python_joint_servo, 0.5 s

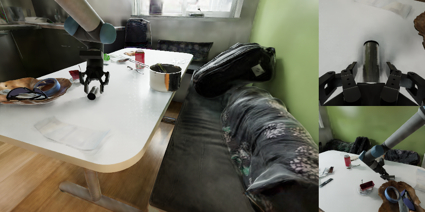R joints -167 -43 87 -95 -114 153, 507 150 22, -47 -53 -71, -75 66 0, 54. Camera 200 -498 330, 67 55 -50, 65 -76 4
arm.servo_j([-2.916, -0.758, 1.523, -1.655, -1.993, 2.672])
arm.gripper.move(0.054)

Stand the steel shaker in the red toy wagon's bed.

arm.servo_j([-2.917, -0.761, 1.518, -1.647, -1.993, 2.671])
arm.gripper.move(0.000)
